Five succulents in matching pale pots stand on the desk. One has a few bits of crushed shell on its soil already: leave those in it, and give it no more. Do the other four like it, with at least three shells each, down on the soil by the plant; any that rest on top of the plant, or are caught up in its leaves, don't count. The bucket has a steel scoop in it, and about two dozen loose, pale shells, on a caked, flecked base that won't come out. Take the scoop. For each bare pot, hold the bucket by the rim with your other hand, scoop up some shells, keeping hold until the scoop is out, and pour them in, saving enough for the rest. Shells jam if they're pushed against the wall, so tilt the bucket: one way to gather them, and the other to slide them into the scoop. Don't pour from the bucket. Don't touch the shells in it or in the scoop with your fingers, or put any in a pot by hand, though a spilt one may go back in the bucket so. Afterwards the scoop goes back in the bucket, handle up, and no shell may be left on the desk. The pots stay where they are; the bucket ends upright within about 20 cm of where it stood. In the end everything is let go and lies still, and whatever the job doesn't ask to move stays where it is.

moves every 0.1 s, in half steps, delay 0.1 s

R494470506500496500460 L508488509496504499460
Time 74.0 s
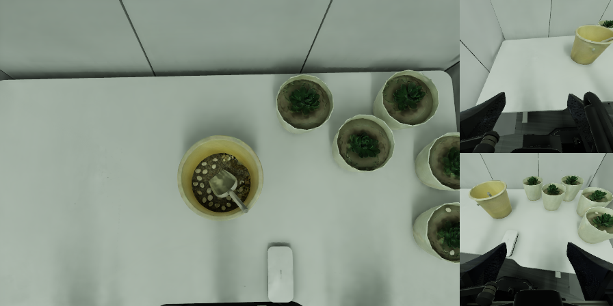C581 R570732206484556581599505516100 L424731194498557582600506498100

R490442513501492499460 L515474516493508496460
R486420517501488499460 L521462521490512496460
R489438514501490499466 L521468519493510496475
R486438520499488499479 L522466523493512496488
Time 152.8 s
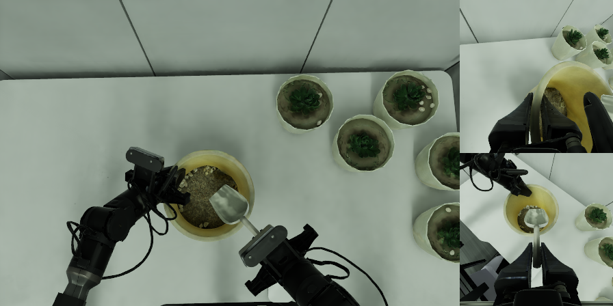C581 R513711249463583541572498569011 L474740283546575548588469464011

R464566521486496489490 L493490521514498506490
R474544511490496493490 L496492516510498504490
R477536508492496494490 L496494510507498501490
R480532505493496496490 L499498504
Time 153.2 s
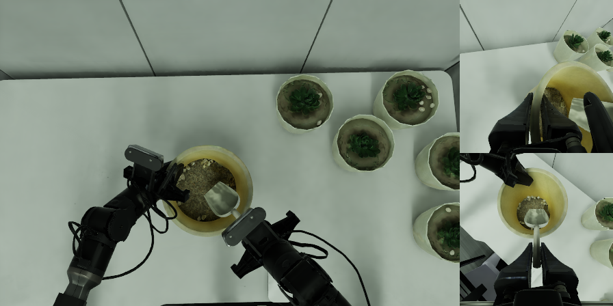C581 R509721254468588535572499569011 L473739285543573553589473463011

R482532507493496496490
R483530505493496496490
R484526501493496496490
R486522500494496497490
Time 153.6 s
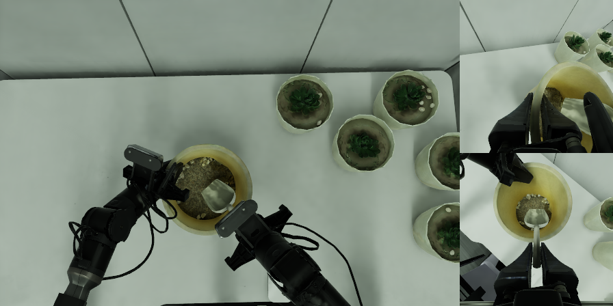C581 R507725256469589534572499569011 L473739286543572554589474463011

R486520497494496497490
R486520497494496497490
R487520498494496497490
R490518496494496497490
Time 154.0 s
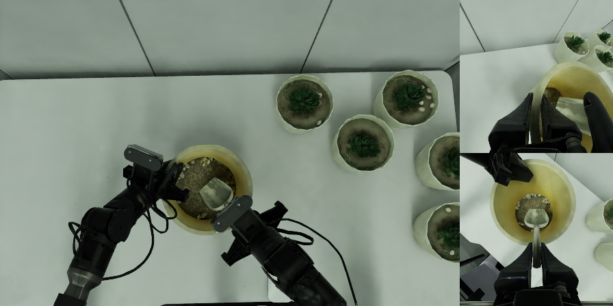C581 R505727257470590532572499569011 L473739286543572554589474463011

R493512493494496497490
R494508491
R496506490
R496506487
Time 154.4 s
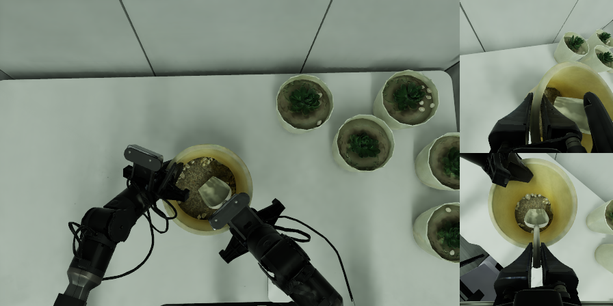C581 R504728258471590532572499569011 L473739286543572554589474463011

R496508487496496499490
R497508489
R500506492
R501506493
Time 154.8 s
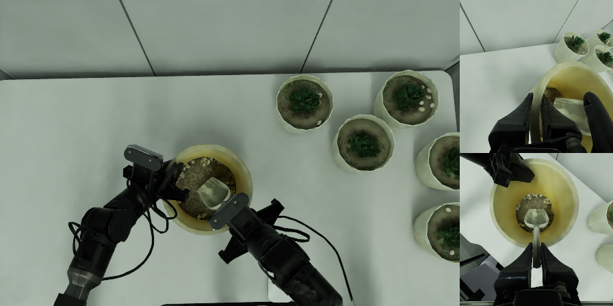C581 R504728258470590531571499570011 L473739286543572554589474463011

R503506494
R501504496
R501504496
R500504497
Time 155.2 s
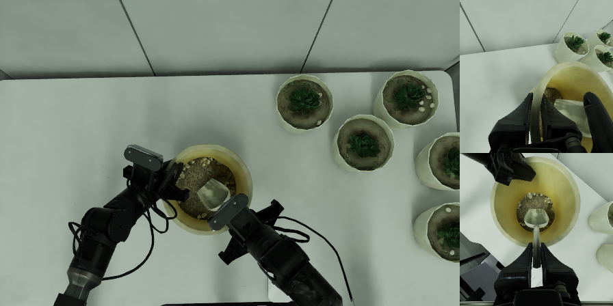C581 R504729257470590531571500570011 L473739286543572554589474463011

hold
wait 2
R487514510501494496490
R474526520503486494490
R473530521504486496490
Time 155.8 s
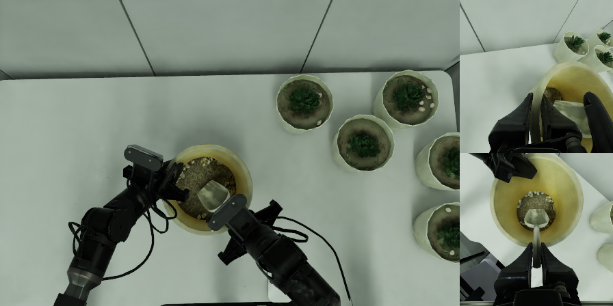C581 R503731257471591529570499572011 L473739286543572554589474463011

R473524521506488497490
R479512518507492501490
R483506517507494504490
R490510510510498507490 L504494496504500504490
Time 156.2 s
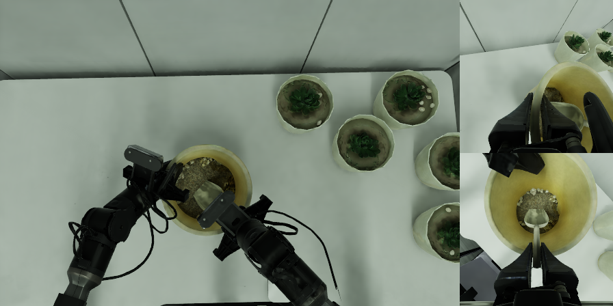C581 R501736259473592527565497576011 L473739286543572554589474463011

R496516504514500511490 L510490493508500509490
R501516499518500516490 L514484489513500513490
R506512497521500519490 L519472485517498514490
R507504499524502521490 L520462483521498516490
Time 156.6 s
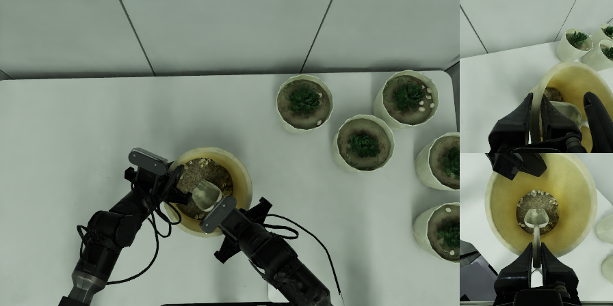C581 R501739258468589532564496576011 L474740284539573556590482462011

R506500500525502523490 L521454482524498516490
R504494501527502527490 L523444483527498519490
R503488503531502529490 L526436483529498519490
R501482507532502530490 L524428485531500520490
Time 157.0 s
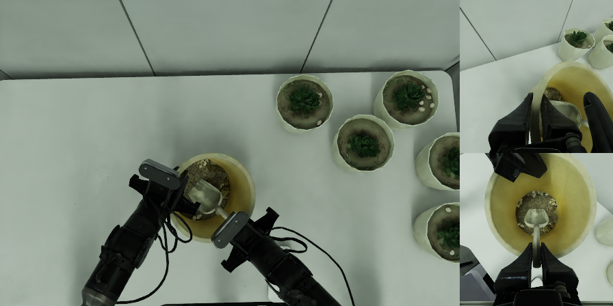C581 R502741255458580542565494576011 L476735281529571564592497461011

R500476508532502530490 L524422485532500522490
R497468511532502530490 L524416485532500522490
R496462513532502530490 L526414483532500522490
R494456514532502530490 L524408485534502523490
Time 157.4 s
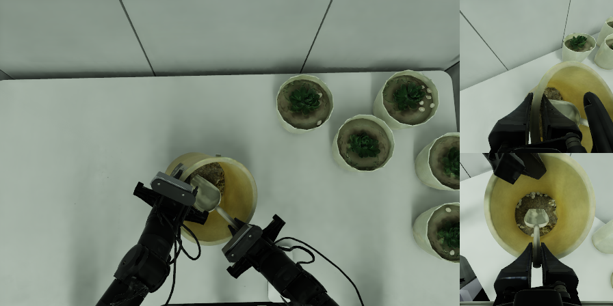C581 R503739255448567553566493575011 L478727279519565573591516462011

R493452515532500530490 L524402488537502523490
R491448517532500530490 L524400488537504523490
R491444517532500533490 L524400488537504523490
R488444517532502533490 L526402486535504524490
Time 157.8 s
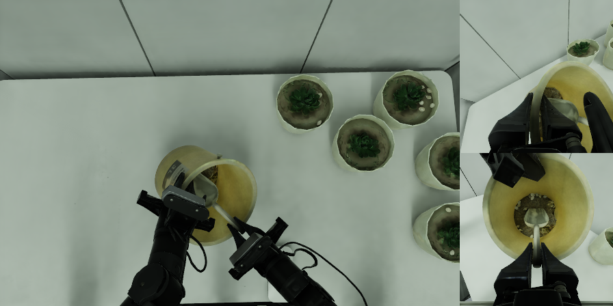C581 R502735255439550562567491574011 L480716277510556582588534466011

R490442518532502533490 L527402488536504526490
R488440520534502532490 L528406486536506526490
R487442521534502532490 L528410486538506527490
R487446521534502532490 L526416486536506529490
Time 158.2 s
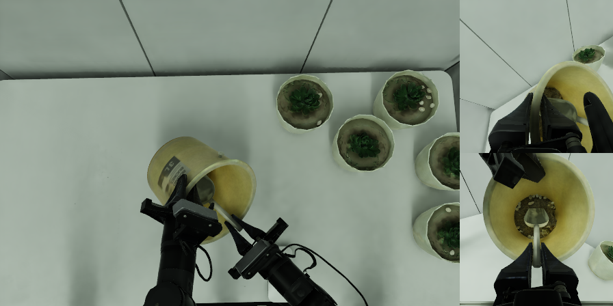C581 R500729257433531568569490572011 L482705275504545589583549472011

R487452521532502530490 L521422488536504532490
R486460520529500527490 L516430490536502532490
R488466517528500526490 L513438493534502532490
R490474515524500524490 L510448496532502530490
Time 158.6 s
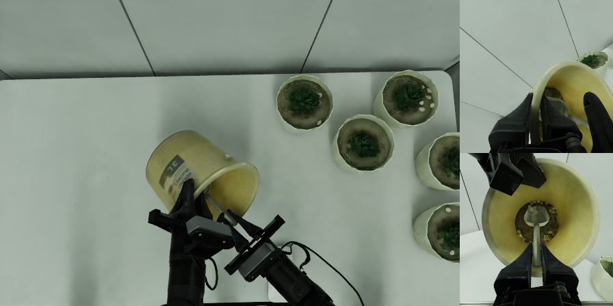C581 R498723260431510571570490570011 L485697273502533594577560477011

R494478514521502521490 L510456496529502530490
R503482506518502519490 L509466497524500527490
R513486496518502516490 L503472500518500524490
R531470486525504512490 L490452513515500521490
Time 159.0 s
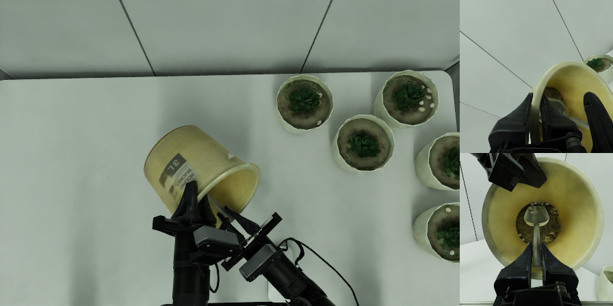C581 R497722261430497572572490569011 L487693271502526597573565481011

R547452482534508509490 L473430527515498521490
R542440495541510502490 L461414535515496521490
R531430506542512498490 L453410538515494521490
R522432512540512495490 L453420535515494524490
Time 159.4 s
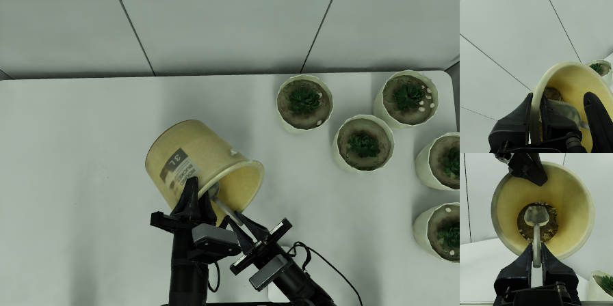C581 R502720259433487573574481565011 L487686273504525597574564480011

R518436513537512495490 L459432532512494524490
R521444507526510495490 L469456525508496520490
R524450502516508496490 L479476521505498517490
R531462489497504489490 L484508521497498511490
